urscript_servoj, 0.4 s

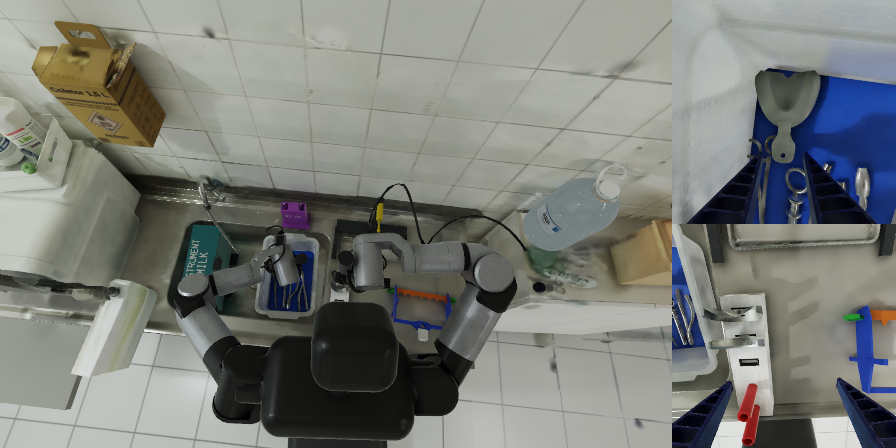R joints -113 -57 74 -122 -110 84 8, 259 -68 300, 8 -1 -100, -10 -100 0, 92. L joints -56 55 -66 -109 47 85 13, 373 220 57, 27 19 -95, 13 -98 -16, 38. Camera 53 12 1326, 37 0 -93, 2 -100 1
servoj([-1.9734, -0.9872, 1.2958, -2.1323, -1.9140, 1.4671, 0.1464]) # right
rq_move(27) # right
servoj([-0.9778, 0.9591, -1.1503, -1.9070, 0.8213, 1.4842, 0.2325]) # left
rq_move(162) # left

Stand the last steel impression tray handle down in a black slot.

servoj([-0.9718, 0.9533, -1.1562, -1.8899, 0.8144, 1.4719, 0.2398]) # left
rq_move(160) # left
